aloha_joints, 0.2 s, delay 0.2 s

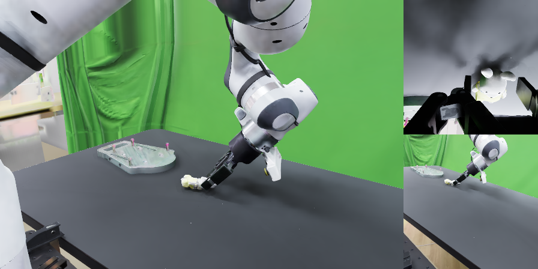R joints -33 56 38 -100 6 124 -125, 559 145 27, -33 59 -74, -88 -48 1, 56. Camera -62 -397 418, 70 64 -30, 67 -74 0
[-0.574, 0.973, 0.672, -1.744, 0.108, 2.163, -2.188, 0.66]

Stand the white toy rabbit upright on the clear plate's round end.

[-0.605, 0.935, 0.682, -1.721, 0.130, 2.088, -2.202, 0.77]
